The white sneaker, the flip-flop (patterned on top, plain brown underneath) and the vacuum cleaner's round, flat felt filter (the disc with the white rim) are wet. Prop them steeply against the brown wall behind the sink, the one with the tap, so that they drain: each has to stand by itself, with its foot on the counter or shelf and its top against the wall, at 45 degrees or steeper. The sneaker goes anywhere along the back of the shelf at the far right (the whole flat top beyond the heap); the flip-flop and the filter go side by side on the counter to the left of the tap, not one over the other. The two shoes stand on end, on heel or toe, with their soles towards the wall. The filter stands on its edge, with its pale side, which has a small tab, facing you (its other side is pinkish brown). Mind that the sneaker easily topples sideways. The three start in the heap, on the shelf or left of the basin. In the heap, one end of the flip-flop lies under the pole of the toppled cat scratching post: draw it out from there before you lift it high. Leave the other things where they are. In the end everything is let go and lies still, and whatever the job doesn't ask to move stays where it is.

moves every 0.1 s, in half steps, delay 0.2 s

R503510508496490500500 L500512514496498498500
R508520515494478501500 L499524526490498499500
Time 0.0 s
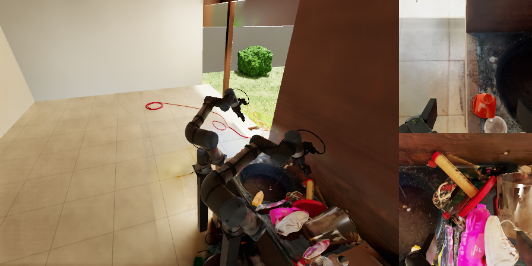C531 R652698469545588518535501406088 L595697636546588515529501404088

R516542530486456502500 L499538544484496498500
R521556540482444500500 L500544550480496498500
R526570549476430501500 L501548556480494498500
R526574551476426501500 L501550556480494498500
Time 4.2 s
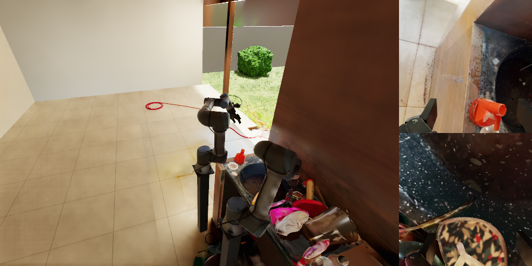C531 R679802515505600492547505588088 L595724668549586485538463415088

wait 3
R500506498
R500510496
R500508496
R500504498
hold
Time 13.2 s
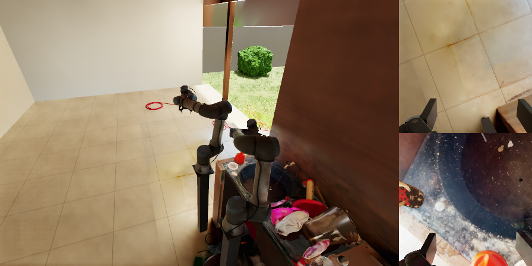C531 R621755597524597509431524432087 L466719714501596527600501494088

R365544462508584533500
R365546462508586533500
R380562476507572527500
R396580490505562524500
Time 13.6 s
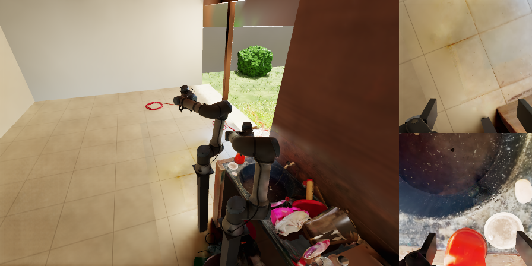C531 R599762591508599507404509472087 L466719714501596527600501494088

R433598510502536514500
R458606521501520508500
R485586524
R490564517
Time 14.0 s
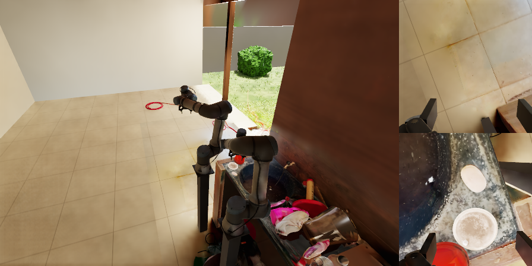C531 R582776590497600509400497507087 L466719714501596527600501494088

R497530506
R498514500
hold
hold
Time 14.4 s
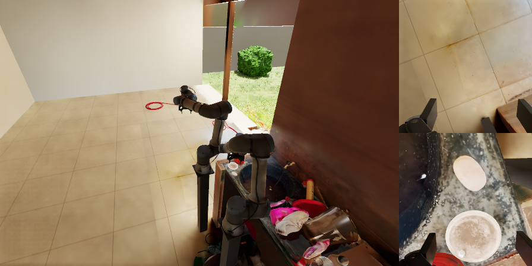C531 R580787593497599510400496508087 L466719714501596527600501494088

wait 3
R500508504496490498500
R501516510489480495500
R502540514487474493500
R502560514487476493500
R501574508494486497500
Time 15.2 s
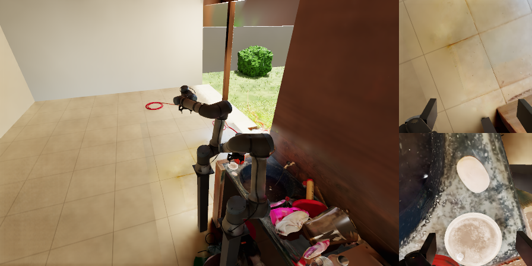C531 R580789594498600505400498501087 L466719714501596527600501494088

R501572508498494498500
R500558502
R500544500
R499524506
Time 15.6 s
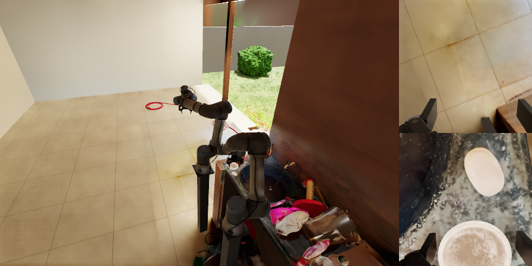C531 R581801595500600501400500492087 L466719714501596527600501494088

R499516510
R498508518
R498504518
R499504512
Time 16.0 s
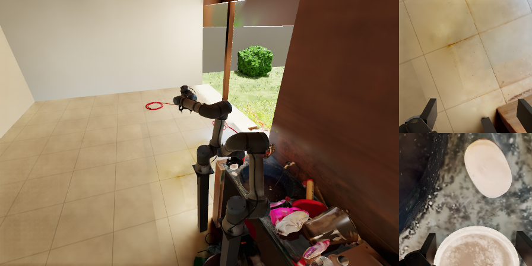C531 R581805596500600501400500492087 L466719714501596527600501494088

R500504504
hold
hold
R500502500500500500460
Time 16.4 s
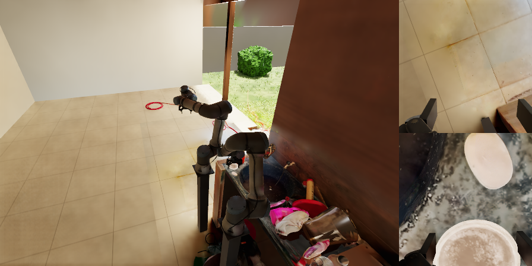C531 R580805598500600501400500492088 L466719714501596527600501494088

R500502500500500500460
R500502500498500500460
hold
hold
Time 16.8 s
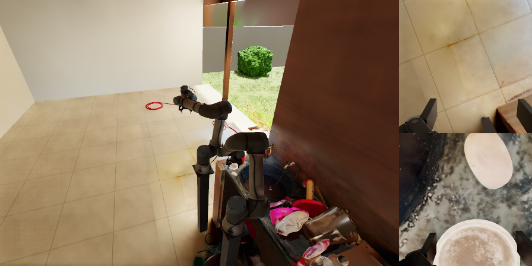C531 R580805598500600501400500492086 L466719714501596527600501494088

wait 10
R499490490
R496478480
R499452462
R506434453
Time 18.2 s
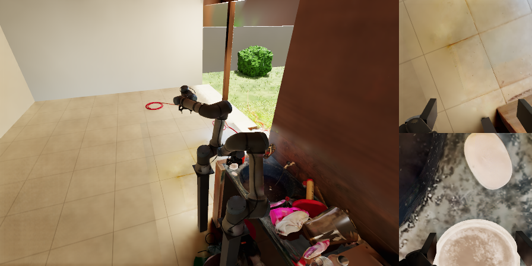C531 R580805597500600501400500492086 L466719714501596527600501494088

R536420447495486493490
R562420448490474483490
R592430465482456470490
R604442479477446462490
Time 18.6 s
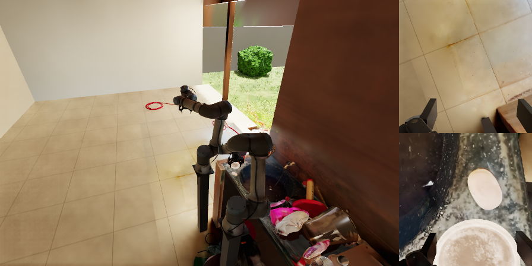C531 R584793589502600499401502488086 L466719714501596527600501494088

R614452490475440459490
R614454490475440459490
R616456492475440459490
R616454496473440459490
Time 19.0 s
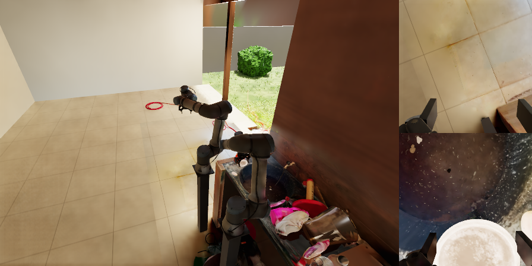C531 R602783584527596490413520454086 L466719714501596527600501494088

R623462503473440459490
R626470509473440459490
R632484523475440461490
R635490530473442461490
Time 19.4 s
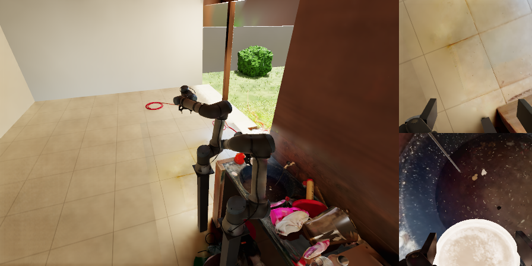C531 R624776584555583491444529422086 L466719714501596527600501494088

R638502544475444461490
R639508552475444461490
R640516558475446463490
R640518558475446463490
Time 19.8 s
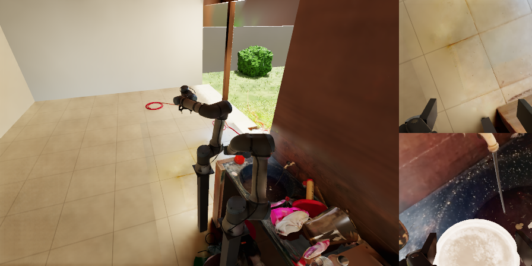C531 R649774591575566504484524404086 L466719714501596527600501494088

R627516555478452464490
R617516552478454468490
R585512540483468478490
R564508529488476483490
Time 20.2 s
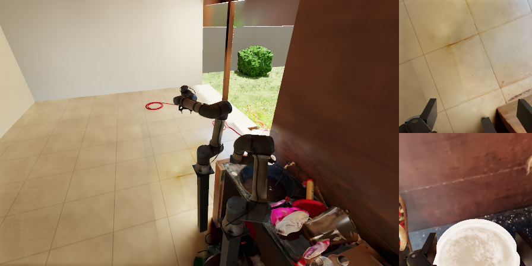C531 R673777601584549522520510403086 L466719714501596527600501494088

R528504513495490493490
R513502507498496496490
hold
hold
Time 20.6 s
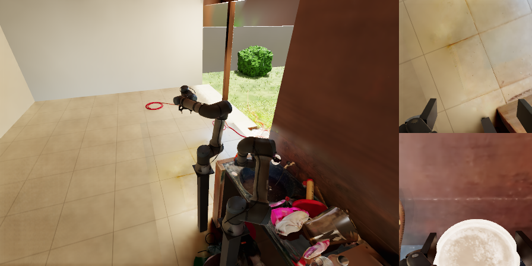C531 R684779606585543531534500406086 L466719714501596527600501494088

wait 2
R508508503
R517518506
R531532510
R538540512
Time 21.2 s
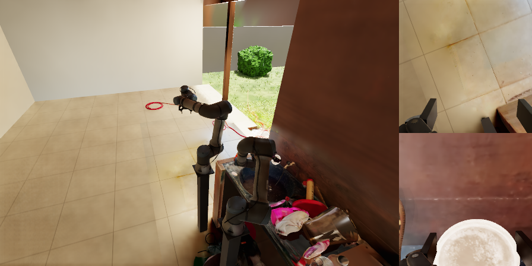C531 R684780606585543531534500406086 L466719714501596527600501494088

R535538510
R529530509
R521520508
R519518506
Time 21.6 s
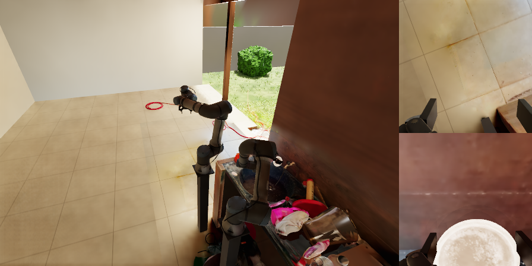C531 R690786608585543531534500406086 L466719714501596527600501494088

R510510503
R506504499
hold
hold
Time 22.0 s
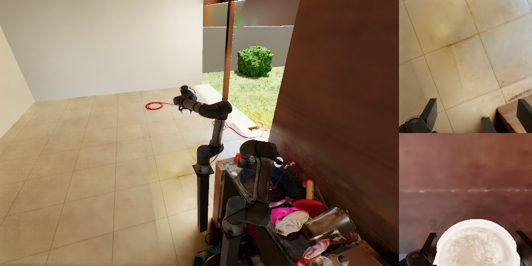C531 R693789609585542531534501406086 L466719714501596527600501494088

R500500498500498500514
R500502498
hold
hold
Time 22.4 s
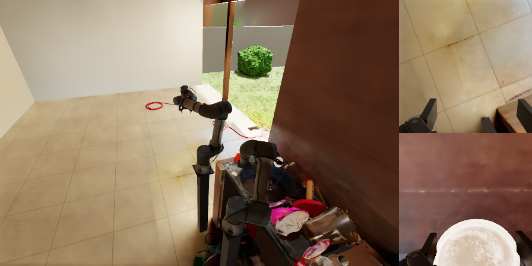C531 R693789609585542531534501406086 L466719714501596527600501494088

hold
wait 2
R487488495
R473474491
R451452480501504506500
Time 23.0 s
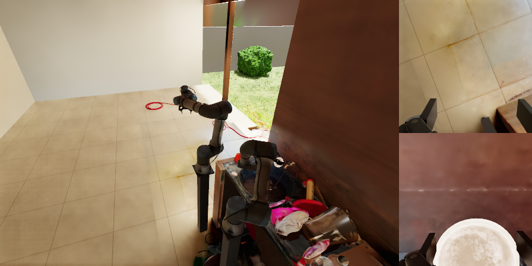C531 R693789609585543531534500406087 L466719714501596527600501494088

R438438471503506512500
R419422447508516533500
R409412428510522549500
R405404411513530561500
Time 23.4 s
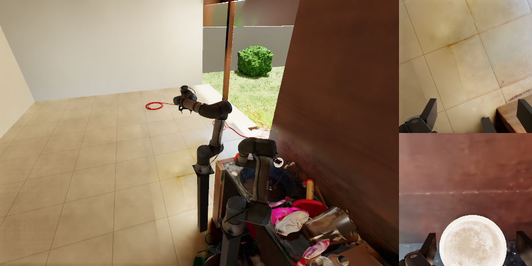C531 R684781604583547529531503405087 L466719714501596527600501494088

R406406406513532559500
R418414391517538554500
R431422377516542550500
R453434361517546540500
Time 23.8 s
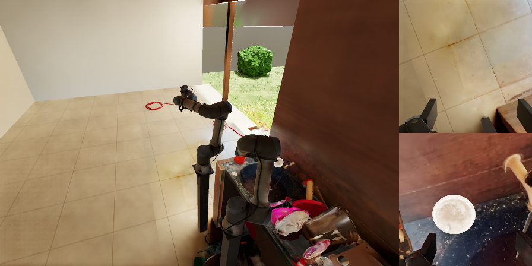C531 R667765588566573519510518402087 L466719714501596527600501494088

R465442355516550534500
R476450348515552528500
R478452348515554526500
R480452347515552524500
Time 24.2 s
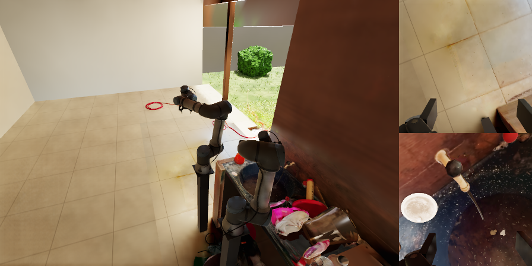C531 R658754563550586510475526407087 L466719714501596527600501494088

R480452347515554524500
R482456347517554526500
R481460345517556526500
R481466345517558524500
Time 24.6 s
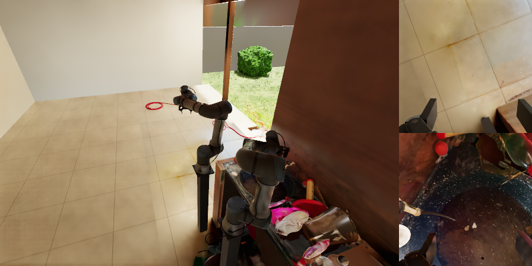C531 R655745535537593504441527424087 L466719714501596527600501494088

R481468343517562522500
R481476343517566520500
R481480341517570520500
R481490343517572520500
